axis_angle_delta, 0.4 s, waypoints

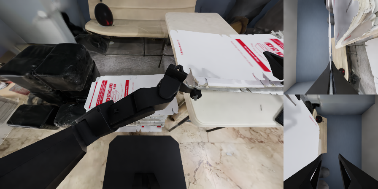R 446 -337 269, 91 42 0, 0 0 100, 43. L 494 -128 148, 85 -53 -5, 0 9 -100, 2. Base. Camera 217 26 408, 50 0 -87, 0 -100 1

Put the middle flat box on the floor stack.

right gripper: 4.4
left position: -0.2 14.8 0.1; rotation: -0.99 -0.06 0.11 1.9; gripper: 0.0
base: 0.0 0.0 0.0
